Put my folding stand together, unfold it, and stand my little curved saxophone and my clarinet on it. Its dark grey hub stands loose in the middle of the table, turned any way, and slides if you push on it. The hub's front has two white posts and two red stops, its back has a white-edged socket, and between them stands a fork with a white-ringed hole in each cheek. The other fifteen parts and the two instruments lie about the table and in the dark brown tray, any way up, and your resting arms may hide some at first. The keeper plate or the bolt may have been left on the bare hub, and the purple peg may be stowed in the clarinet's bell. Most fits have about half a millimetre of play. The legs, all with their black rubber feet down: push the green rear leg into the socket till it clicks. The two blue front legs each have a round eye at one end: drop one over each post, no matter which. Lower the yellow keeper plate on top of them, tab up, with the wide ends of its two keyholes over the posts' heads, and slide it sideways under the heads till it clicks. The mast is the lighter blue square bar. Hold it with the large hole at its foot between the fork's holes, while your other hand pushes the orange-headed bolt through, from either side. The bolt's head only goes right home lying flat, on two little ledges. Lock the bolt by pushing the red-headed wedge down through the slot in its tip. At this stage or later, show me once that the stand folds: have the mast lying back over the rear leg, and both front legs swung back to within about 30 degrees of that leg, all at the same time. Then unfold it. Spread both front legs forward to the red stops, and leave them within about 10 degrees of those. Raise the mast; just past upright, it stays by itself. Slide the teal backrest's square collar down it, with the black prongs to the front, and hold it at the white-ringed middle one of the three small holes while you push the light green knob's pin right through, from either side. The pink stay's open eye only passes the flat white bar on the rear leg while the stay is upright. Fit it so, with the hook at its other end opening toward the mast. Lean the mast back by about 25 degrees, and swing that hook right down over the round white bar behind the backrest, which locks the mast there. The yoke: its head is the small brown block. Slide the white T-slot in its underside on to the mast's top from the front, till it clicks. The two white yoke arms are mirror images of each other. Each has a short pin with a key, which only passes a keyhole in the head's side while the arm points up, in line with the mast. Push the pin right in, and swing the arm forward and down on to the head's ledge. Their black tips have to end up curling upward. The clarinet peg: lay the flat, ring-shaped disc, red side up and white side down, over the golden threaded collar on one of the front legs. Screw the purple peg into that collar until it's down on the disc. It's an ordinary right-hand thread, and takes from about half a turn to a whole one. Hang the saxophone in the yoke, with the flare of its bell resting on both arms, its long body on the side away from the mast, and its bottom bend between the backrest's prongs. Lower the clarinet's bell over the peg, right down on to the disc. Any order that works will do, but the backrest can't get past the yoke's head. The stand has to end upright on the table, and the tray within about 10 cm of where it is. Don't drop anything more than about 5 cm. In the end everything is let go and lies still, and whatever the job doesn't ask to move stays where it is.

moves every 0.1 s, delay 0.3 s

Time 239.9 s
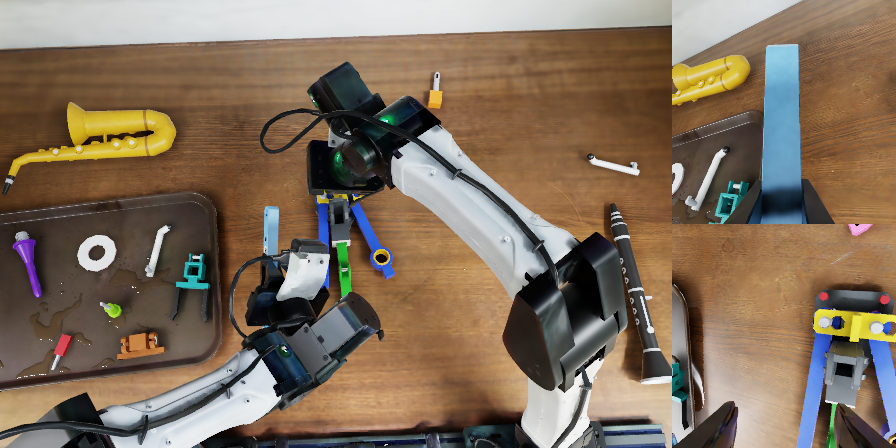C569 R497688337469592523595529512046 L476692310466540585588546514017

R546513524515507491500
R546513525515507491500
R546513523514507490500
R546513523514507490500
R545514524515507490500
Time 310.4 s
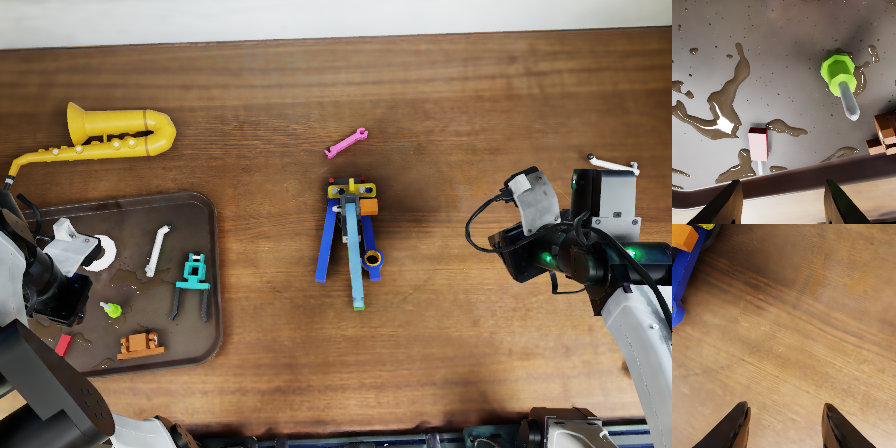C569 R559688316473585545591507542035 L402704290491599486597505478038

R507485501503506495500 L492513493493502498500
R506486500503506495500 L493512494494502498500
R506485499503505495500 L494512494494501498500
R505484499504505495500 L494512494494501498500
R504485501504504496500 L496511495495501498500
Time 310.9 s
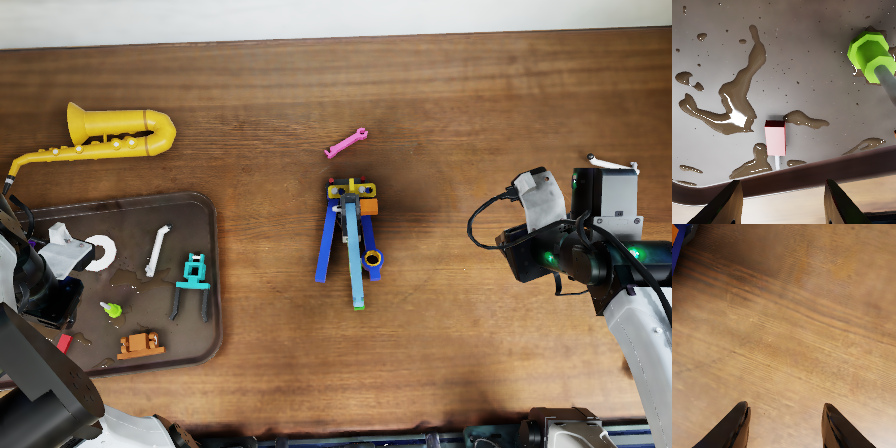C569 R562687314479587544593505535035 L398707288490598480597505475038

R503486502504503496500 L498510496496500498500
R503487502504502497500 L500509496497500498500
R502488502504502497500 L501509497497500498500
R502489501504501497500 L501509496497500498500
R501490501504501498500 L501509497497499497500
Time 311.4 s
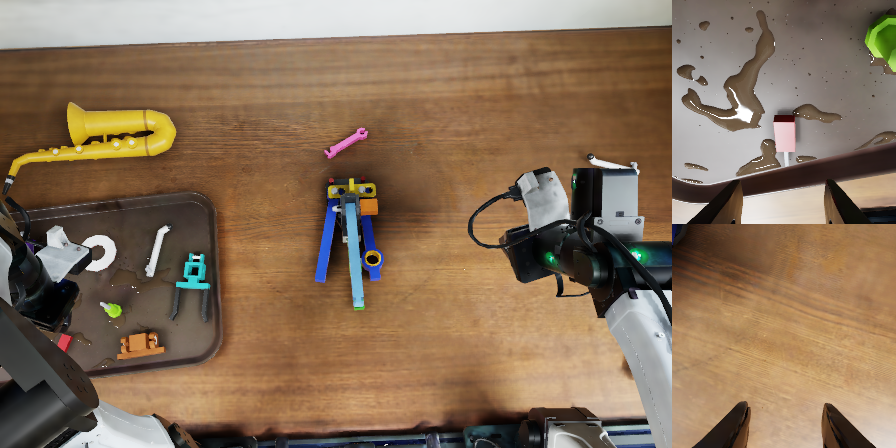C569 R563686314482588544595503532035 L396707287489597477596504473038

R501494501 L502508497497499498500
R501497500 L501505498
R500500500
hold
hold
